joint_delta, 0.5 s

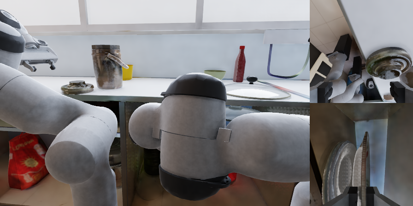R joints -62 -76 104 -121 -37 160 82, 500 132 499, 95 -29 -14, 12 -6 99, 10. L joints -83 -57 89 -63 20 48 -19, 371 650 776, -20 -66 -72, 95 -30 0, 78. Camera -387 71 839, 96 11 -26, 11 -99 0

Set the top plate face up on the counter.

R514517496481497494480490 L500500500500500500500501
